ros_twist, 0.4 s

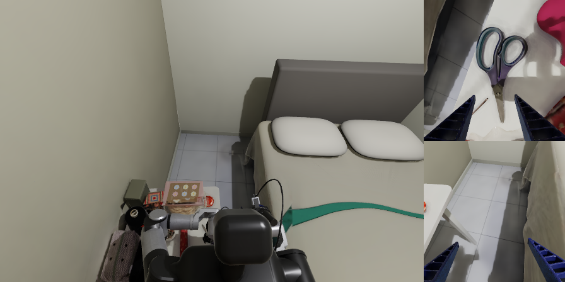R 430 -204 98, 79 15 -60, 17 -98 -3, 103. L 257 30 66, 1 -1 -100, -44 90 -1, 60. Camera -112 68 1260, 69 -4 -72, -5 -100 1

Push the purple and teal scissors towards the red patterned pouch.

right_twist: {linear: {x: 0.000, y: 0.000, z: 0.000}, angular: {x: 0.00, y: 0.00, z: 0.00}}
right_gripper: {position: 0.103}
left_twist: {linear: {x: 0.007, y: 0.008, z: -0.096}, angular: {x: 0.00, y: 0.00, z: 0.00}}
left_gripper: {position: 0.060}
